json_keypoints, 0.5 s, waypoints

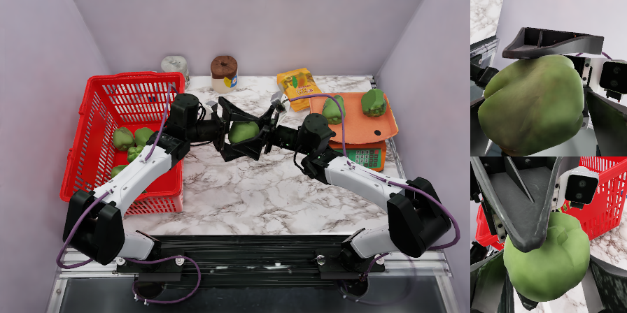R 285 29 288, 30 95 7, 90 -26 -34, 80. L 278 5 302, 27 -93 -27, 42 -14 90, 100. Camera -159 45 959, 49 0 -87, 0 -100 0
{"right": {"points": [248.4, -85.6, 279.9, 239.5, 41.5, 305.5, 329.5, 15.6, 271.2]}, "left": {"points": [245.9, 116.4, 334.0, 302.9, -3.2, 356.0, 252.8, 13.6, 247.9]}}

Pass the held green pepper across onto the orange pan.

{"right": {"points": [251.5, -137.8, 263.5, 260.7, -16.2, 283.1, 313.8, -31.1, 263.1]}, "left": {"points": [242.3, 181.4, 389.0, 261.5, 48.6, 394.2, 254.6, 98.0, 284.5]}}
